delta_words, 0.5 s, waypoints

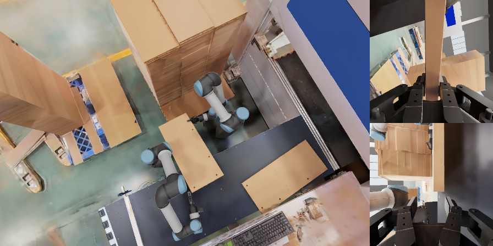R 42 1854 -245, -22 29 93, 12 95 -27, 45. L 40 2059 444, -97 5 -25, -12 -96 26, 18. Camera 1941, 0 98 20, 100 0 0

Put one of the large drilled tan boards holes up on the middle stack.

R right 8 down 1 away 5 tipaway 0 close 1 L left 1 down 12 away 7 tipnear 1 ccw 1 tipright 1 close 17
